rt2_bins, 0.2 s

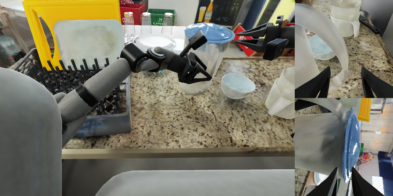R 522 -241 256, 57 78 -24, 14 20 97, 19. L 463 -143 160, -6 -94 -33, -100 6 0, 44. Base. Camera 63 60 447, 71 -1 -71, -1 -100 1

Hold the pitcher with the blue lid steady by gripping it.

0 128 128 128 127 128 128 199 128 123 129 128 127 128 126 128 128 128
